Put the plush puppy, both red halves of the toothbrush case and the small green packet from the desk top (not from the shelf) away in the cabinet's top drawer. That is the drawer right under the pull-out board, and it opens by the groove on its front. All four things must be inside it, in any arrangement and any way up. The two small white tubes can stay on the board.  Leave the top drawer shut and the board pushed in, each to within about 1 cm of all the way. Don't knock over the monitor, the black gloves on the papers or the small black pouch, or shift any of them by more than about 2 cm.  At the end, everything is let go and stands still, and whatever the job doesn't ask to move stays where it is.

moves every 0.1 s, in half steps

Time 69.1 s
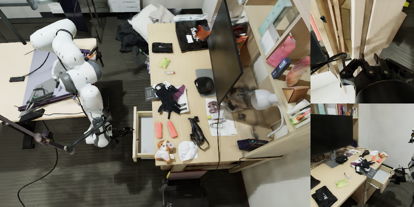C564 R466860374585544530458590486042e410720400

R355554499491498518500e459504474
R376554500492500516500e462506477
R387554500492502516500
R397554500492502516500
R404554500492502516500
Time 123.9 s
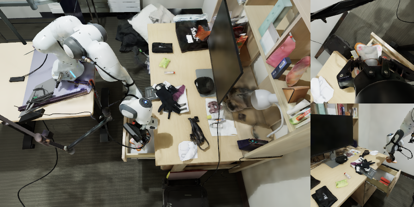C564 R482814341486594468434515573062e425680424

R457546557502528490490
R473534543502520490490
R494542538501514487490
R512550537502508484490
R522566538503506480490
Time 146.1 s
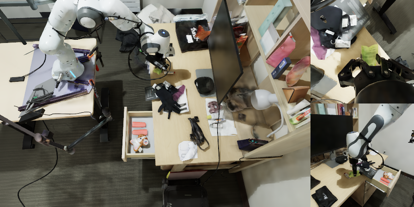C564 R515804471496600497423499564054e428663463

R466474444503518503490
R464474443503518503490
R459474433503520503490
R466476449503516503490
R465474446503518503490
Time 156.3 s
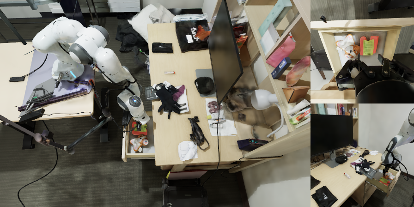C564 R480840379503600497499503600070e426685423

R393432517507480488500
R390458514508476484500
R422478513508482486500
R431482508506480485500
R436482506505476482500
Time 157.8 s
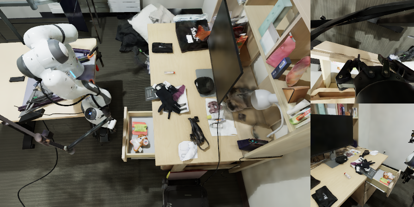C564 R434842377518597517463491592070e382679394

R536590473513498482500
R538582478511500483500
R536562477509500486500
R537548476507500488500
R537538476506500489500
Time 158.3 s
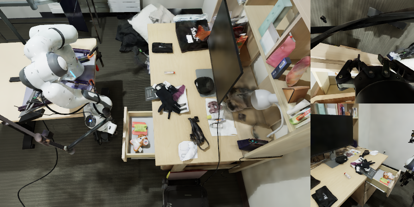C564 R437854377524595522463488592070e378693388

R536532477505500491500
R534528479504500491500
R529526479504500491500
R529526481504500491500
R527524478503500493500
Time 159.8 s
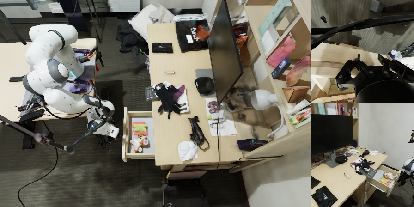C564 R442860374528593524463487592070e376702386

hold
hold
R501498503
hold
hold
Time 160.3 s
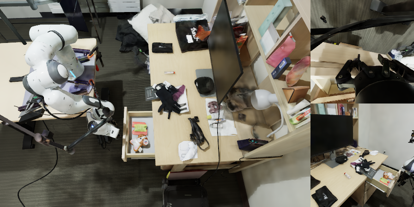C564 R443860374529593524463488592070e375703386

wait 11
R506498500
R513498501
R519498501502502501500
R523500500
R532500499506508496500
R539500498507512494500
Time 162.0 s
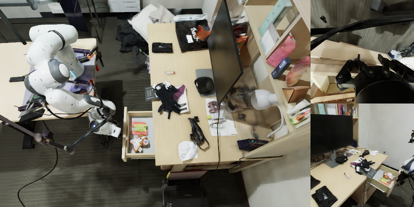C564 R446860375529593525461488591070e377703386

R556502498511516489500
R571504499515520484500
R598504501519524477500
R620504500522528470500
R610506499521526474500
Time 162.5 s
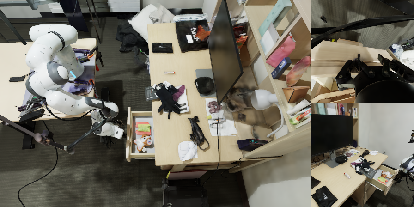C564 R455859375536589529467483593070e375708385

R612506498521528472500
R615506494522528470500
R614506492522528470500
R619508490523530468500
R623508485523530468500
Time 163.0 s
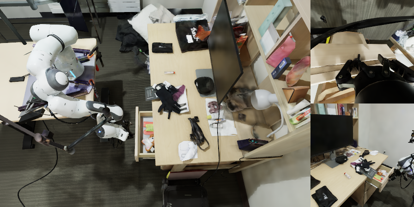C564 R472859377551580533476477594070e373719385

R618508483522528470500e503604516
R620508483517522472500
R619508485512516475500
R606510485506512479500
R610510486503508482500e562560528
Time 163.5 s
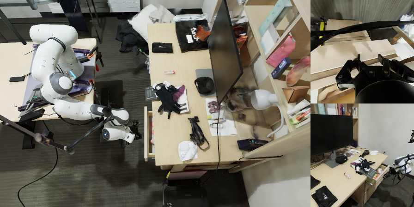C564 R489859377562570535479472594070e377730388

R614510487503506482500e573556532
R603510488502506484500
R607510489501506485500
R602510490502506484500
R582510486503506486500
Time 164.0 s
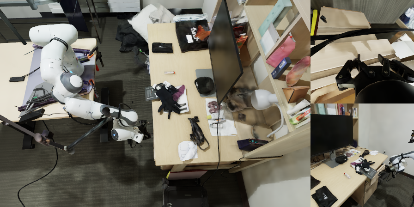C564 R505858378566566536476473593070e388735392

R572512485503506486500e557542536
R562514483503508486500e555534536
R554512482502508488500
R548514482501506492500
R539514483500506494500
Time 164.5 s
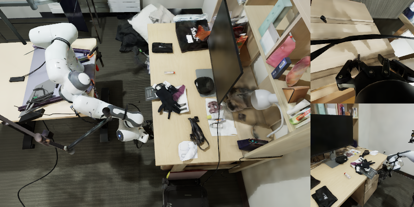C564 R515858379569563537474473593070e396739396

R532516482500506494500
R522516481500506494500
R520516482500506494500
R520516482500506496500e533516525
R516516480501508496500e531514525
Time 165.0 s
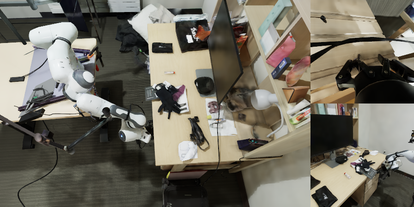C564 R519858379570561537474474593070e400740399

R515516482501506498500
R513512482
R509510482
R505510482501506498500
R503510482501508498500
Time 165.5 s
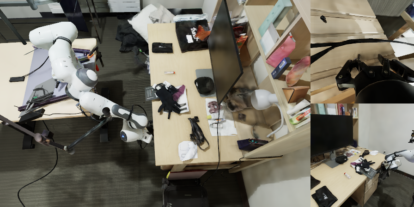C564 R521859379570561537473474593070e404740401

R503508482501508498500
R503508482501508498500
R503508482501508498500
R502510484501506498500
R502510488
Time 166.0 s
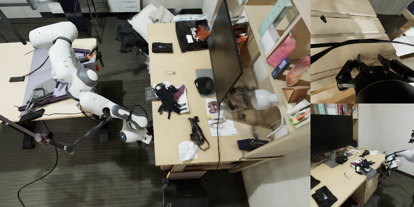C564 R521859377571560536475474593070e404740401

R500510494
R501508498
R500506500e507502505
R499506502
R499504502
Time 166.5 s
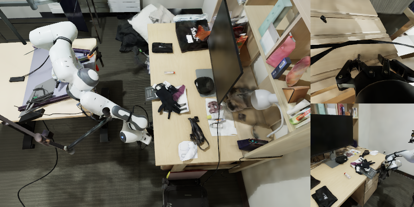C564 R521860376572560535476474594070e404741402

hold
hold
hold
R470496501
R441494499
R422490498
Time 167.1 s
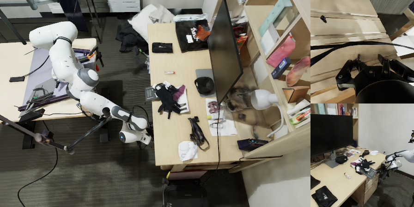C564 R520860376572559535476474593070e403740401

R397478495
R389466494e427412434
R393458500e431404440
R414464506498498506500
R404452511497498507517
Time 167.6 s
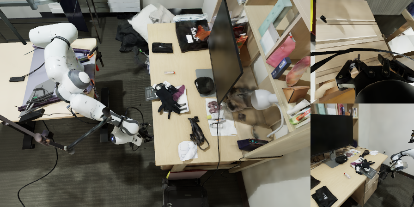C564 R507857373574557535476474594072e394733393

R386444513499498508517
R399452513499498508515
R418464514499498508506
R442478517499498508500
R460488521499498508500
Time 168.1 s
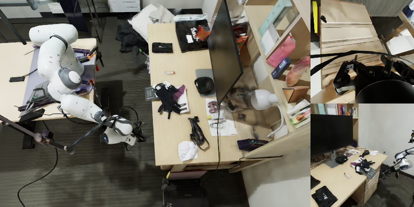C564 R498851373574558535476474593087e387724389

R469492520497498507500
R471494515497500507500
R475494516
R480494520
R487498523
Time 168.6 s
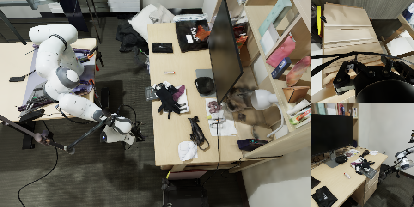C564 R494850373572561534477475594087e385721388

R495502519
R501504513
R504504506
R506502500
R506500496
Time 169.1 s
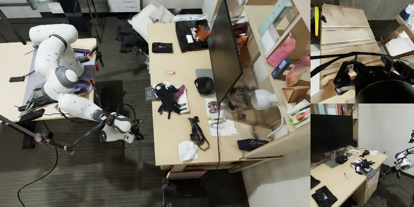C564 R493850375571561535476474594087e384720388

R506500496
R506500496
R506500496
R506500496
R506500496
R506500496
R506502496
R505502498
R504504500
R504504501
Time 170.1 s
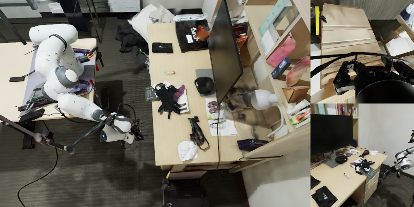C564 R494849375572561535476474594087e385720388

R504504501
R502504501
R502504501
R500504500
hold
hold
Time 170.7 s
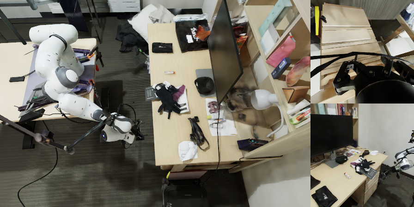C564 R494850375572560535476474594087e385721388

hold
hold
hold
hold
hold
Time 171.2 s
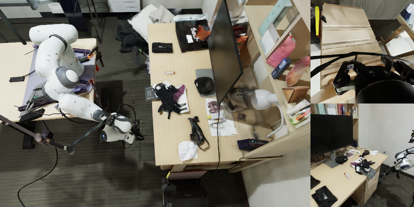C564 R494850375572560535476474594087e385721388

hold
hold
hold
hold
hold
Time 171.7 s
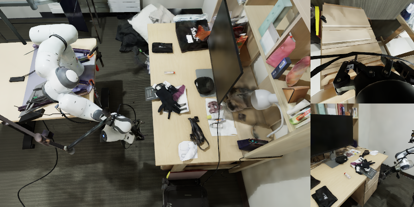C564 R494850375572560535476474594087e385721388

hold
hold
hold
hold
hold
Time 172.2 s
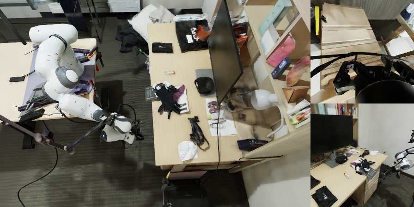C564 R494850375572560535476474594087e385721388

done
